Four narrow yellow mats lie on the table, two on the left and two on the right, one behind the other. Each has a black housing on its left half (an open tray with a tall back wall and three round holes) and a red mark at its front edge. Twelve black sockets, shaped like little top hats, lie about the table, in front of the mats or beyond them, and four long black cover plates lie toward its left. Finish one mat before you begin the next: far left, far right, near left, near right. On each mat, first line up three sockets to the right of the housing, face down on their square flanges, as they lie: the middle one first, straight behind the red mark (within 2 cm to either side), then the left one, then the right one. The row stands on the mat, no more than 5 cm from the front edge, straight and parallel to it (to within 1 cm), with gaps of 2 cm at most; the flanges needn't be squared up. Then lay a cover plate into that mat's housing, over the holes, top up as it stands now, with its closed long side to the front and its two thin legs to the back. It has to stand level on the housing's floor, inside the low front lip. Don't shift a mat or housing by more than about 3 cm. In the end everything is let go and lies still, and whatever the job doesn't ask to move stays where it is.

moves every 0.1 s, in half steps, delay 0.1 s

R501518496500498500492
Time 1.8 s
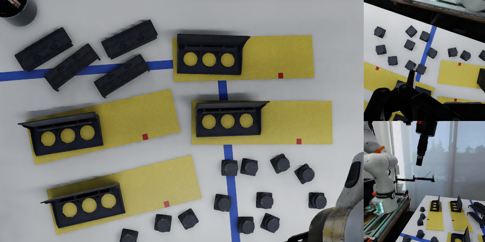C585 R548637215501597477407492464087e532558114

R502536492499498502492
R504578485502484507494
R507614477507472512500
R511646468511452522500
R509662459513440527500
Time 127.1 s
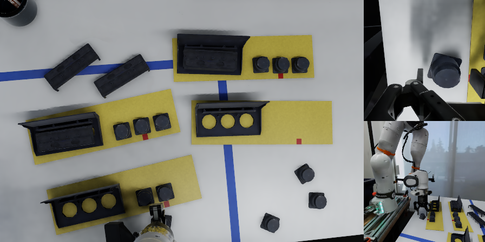C585 R498739199511599502490499599057e493571181

R501508502498498499460
R499504502500498500460
R500502500500498500460
R500502500500498500460
R500502500500498500460
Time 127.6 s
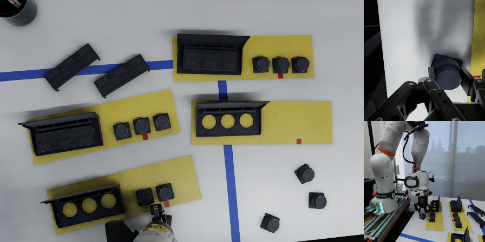C585 R498740199511599502489500599040e492572182

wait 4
R500480500493500496490
R500460500485500494490
R507416504476494491490
R507374506470488489490
R510368515473482499490e612400345
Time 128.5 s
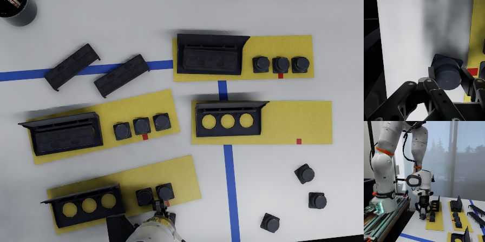C585 R502736202517598496487506599040e493568174

R519372520476476506490e654406379
R551394541486470513490e661424423
R582416563493464519490e657442465
R597440569498462520490e639460500
R603464569502462521490e618478525
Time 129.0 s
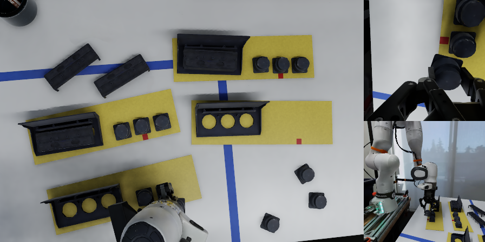C585 R511722216518598499471506595040e500560163

R563510549505468520490
R517544536508474517490
R470576517507480510490e499550614
R448600506504484507490e479572633
R449604498503490503490e469576631
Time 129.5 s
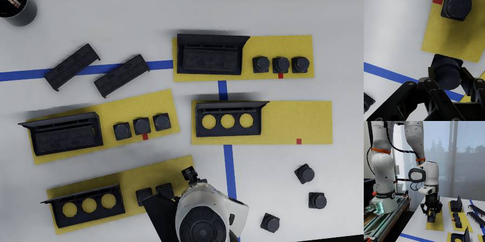C585 R520724223510599505456500590040e509562173

R453602491e470578622
R461584489e475566597
R475558493
R485530500
R493510504
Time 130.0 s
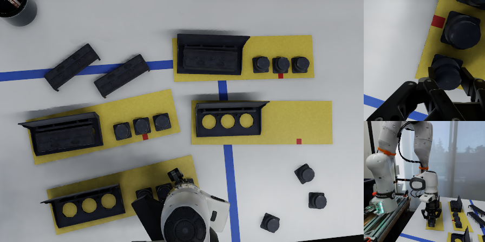C585 R514739222510599505453500588040e506571188

R496498505
R499494504
R499492502
R498492499
R498492499
